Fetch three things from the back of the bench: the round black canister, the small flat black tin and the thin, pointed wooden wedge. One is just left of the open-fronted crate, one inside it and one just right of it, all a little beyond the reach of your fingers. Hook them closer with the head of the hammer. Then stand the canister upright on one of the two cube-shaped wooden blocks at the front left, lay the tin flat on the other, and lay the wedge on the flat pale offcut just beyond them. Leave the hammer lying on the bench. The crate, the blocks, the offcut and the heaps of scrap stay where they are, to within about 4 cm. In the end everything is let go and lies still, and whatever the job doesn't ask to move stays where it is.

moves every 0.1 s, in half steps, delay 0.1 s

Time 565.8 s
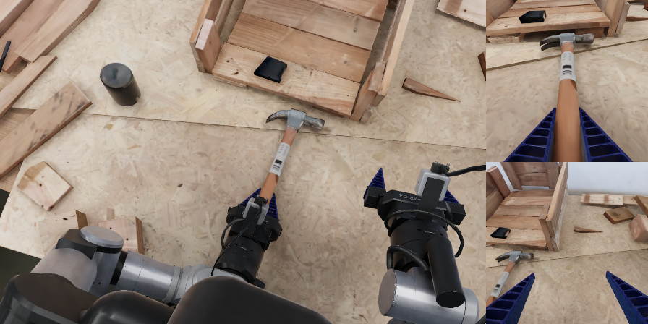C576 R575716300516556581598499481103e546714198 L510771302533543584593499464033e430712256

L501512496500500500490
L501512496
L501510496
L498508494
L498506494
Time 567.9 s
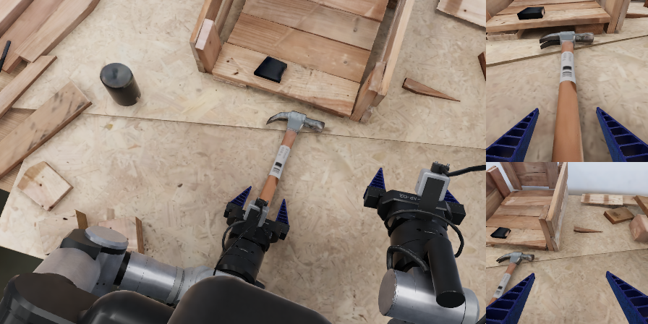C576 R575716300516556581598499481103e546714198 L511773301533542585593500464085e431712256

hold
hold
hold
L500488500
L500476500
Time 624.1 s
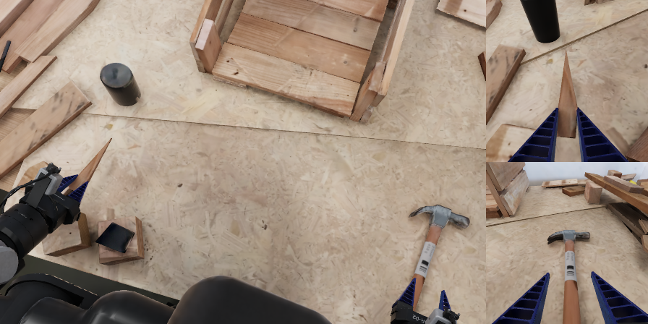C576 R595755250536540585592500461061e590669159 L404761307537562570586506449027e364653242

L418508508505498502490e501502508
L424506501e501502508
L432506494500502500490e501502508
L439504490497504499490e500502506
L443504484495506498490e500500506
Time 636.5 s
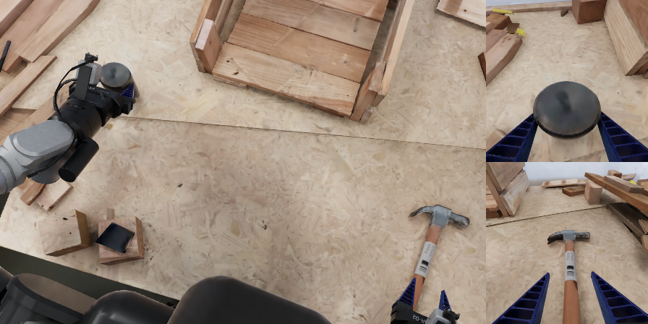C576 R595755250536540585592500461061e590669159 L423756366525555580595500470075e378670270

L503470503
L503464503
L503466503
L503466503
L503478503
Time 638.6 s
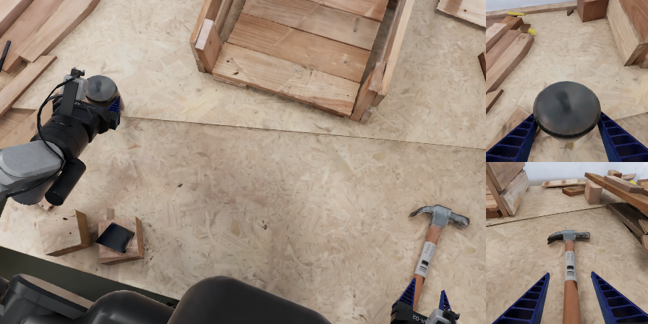C576 R595755250536540585592500461061e590669159 L416749351519556581596506473075e372658265

L486486363498496501490e478452461
L499472369499496496490e482452468
L511460382499496492490e489454474
L516458401498494488490e494460483
L517464426498494488490e497470491
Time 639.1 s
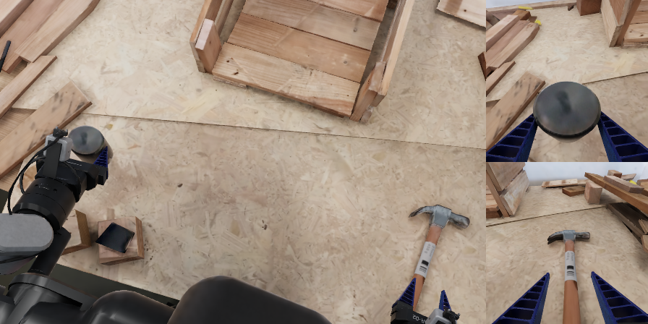C576 R595755250536540585592500461061e590669159 L414742320517555582597504477075e367647257

L512478456499496492490e499482496
L504492482e499494498
L499500492
hold
hold
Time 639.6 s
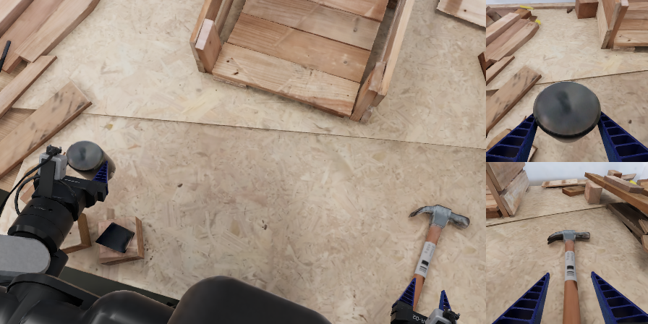C576 R595755250536540585592500461061e590669159 L416738313518554582598500479075e367643256

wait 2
L497500497e499498498
L485500495503500501490e498496494
L473500488505502502490e496494489
L457500479506502504490e496490482
L448500467506502506490e495486479
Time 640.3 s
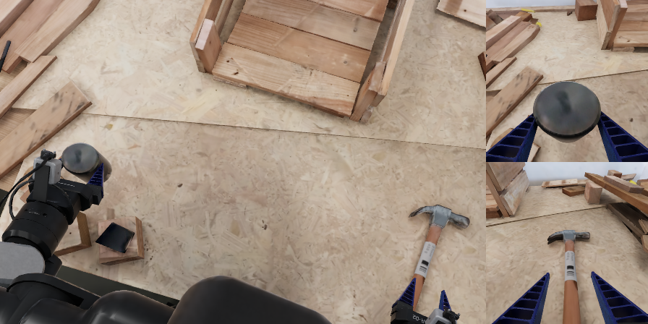C576 R595755250536540585592500461061e590669159 L413737311519552583598500478075e366642254

L447498457506504506490e496482476
L448496448503506503490e495478474
L451496439501508504490e497474473
L457496430498512505490e498472477
L463494424494514502490e501470478
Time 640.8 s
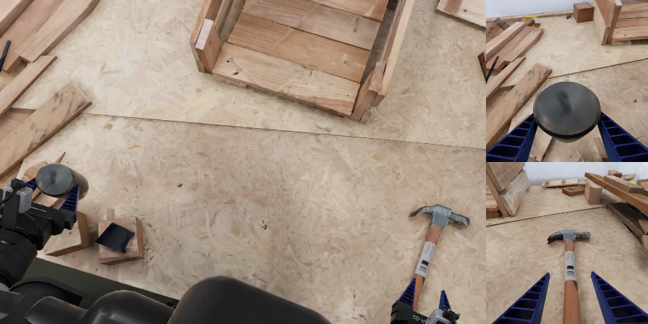C576 R595755250536540585592500461061e590669159 L402735299524549584596503471075e365637248

L469494424494514500490e502472482
L477494428492514501490e502476487
L482494436492512501490e503478490
L487496450494508500490e502484493
L491498467496504499490e501492496
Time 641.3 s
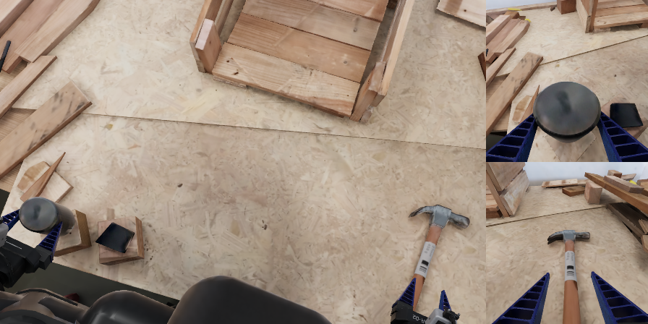C576 R595755250536540585592500461061e590669159 L398733282535553577591500459075e366631245

L493500486e501494497
L494500496
hold
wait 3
L498506501
L498512501
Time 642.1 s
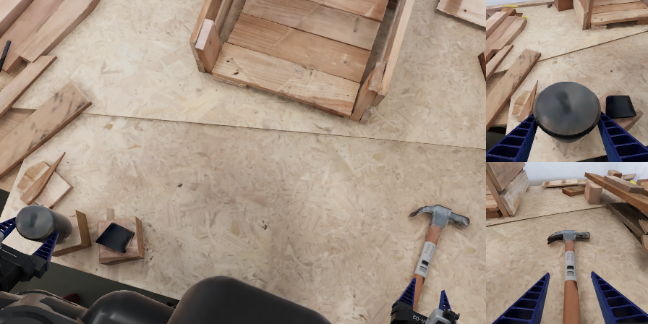C576 R595755250536540585592500461061e590669159 L397733279536554576591500458075e366630244

L500514500
L500512500
L500512500
L500510500
L500508500
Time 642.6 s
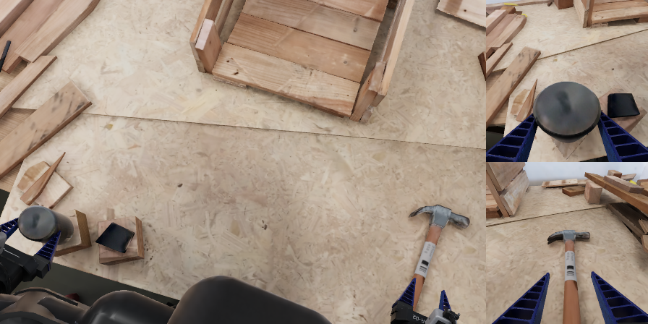C576 R595755250536540585592500461061e590669159 L397736279535554576591500458075e365632240

L500508500
L500510500
L500510500
L500510500
L500510500
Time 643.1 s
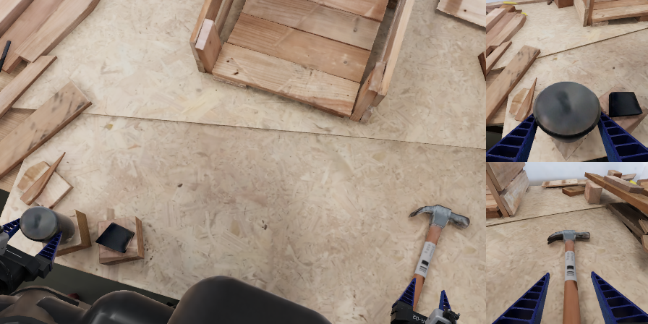C576 R595755250536540585592500461061e590669159 L397738279535554576591500458075e365633237

L500510500
L500512500
L500510500
L500506500
hold
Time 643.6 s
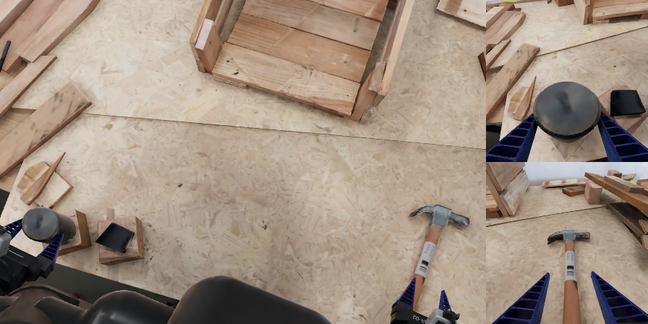C576 R595755250536540585592500461061e590669159 L397740279535554576591500458075e364635235

hold
hold
L501502497498500501529
L499502498498500501529
L499500498498500501524
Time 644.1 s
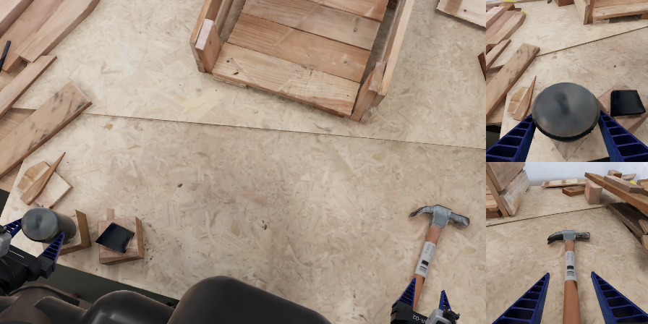C576 R595755250536540585592500461061e590669159 L397740279535554576591500458088e364635235

L500500500500500500506
hold
hold
hold
L499488498
L499476496
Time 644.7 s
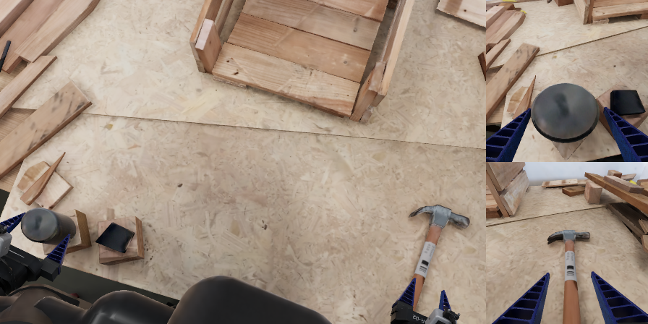C576 R595755250536540585592500461061e590669159 L397740279535554576591500458102e364635236

L499472496
L499472496
L499470496
L501470496
L501478496
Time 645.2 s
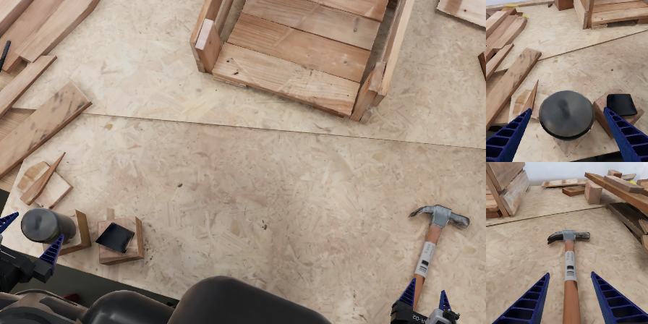C576 R595755250536540585592500461061e590669159 L396733278535554576591500458102e366630244

L501480496
L499474496
L499472496
L498472494
L500472494
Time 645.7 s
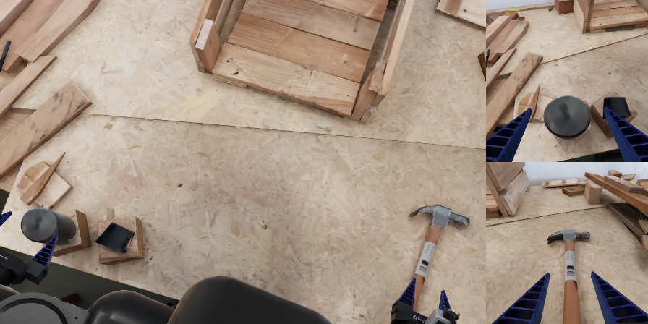C576 R595755250536540585592500461061e590669159 L396726277536554576591500458102e369629255

L499474492
L498480494
L499492496
hold
hold
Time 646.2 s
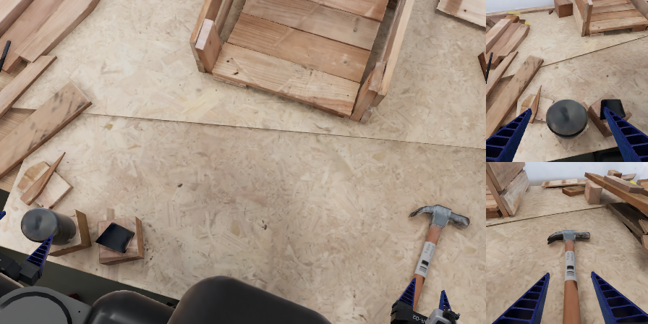C576 R595755250536540585592500461061e590669159 L396721277536554576591500458102e373631265

hold
hold
hold
hold
hold
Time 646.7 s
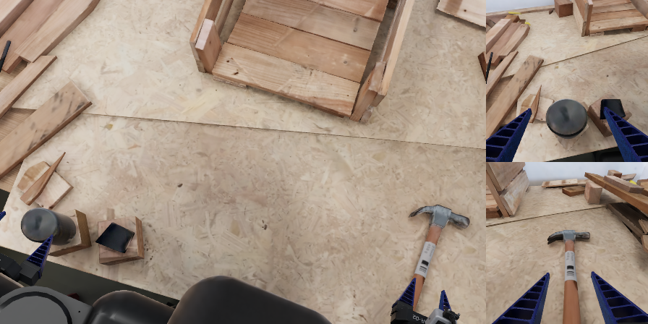C576 R595755250536540585592500461061e590669159 L396721277536554576591500458102e373631265

hold
hold
hold
hold
hold
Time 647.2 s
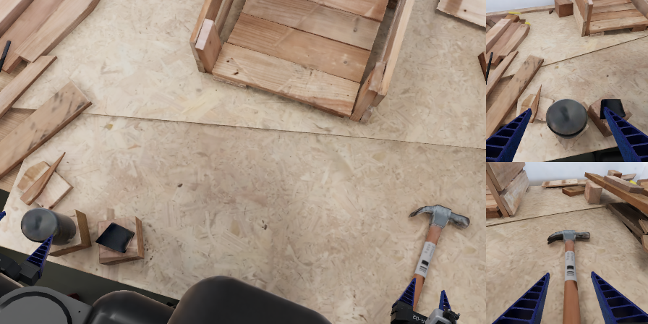C576 R595755250536540585592500461061e590669159 L396721276536554576591500458102e373631265

hold
hold
hold
hold
hold
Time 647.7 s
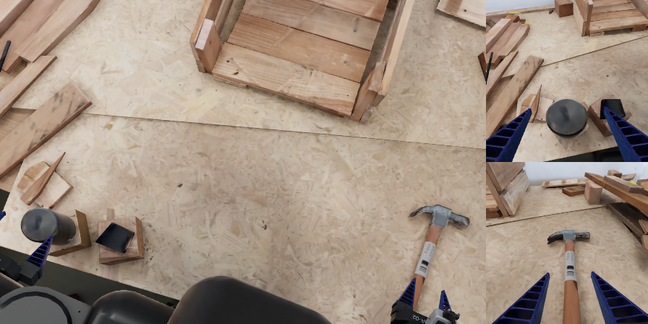C576 R595755250536540585592500461061e590669159 L396721276536554576591500458102e373631265

done
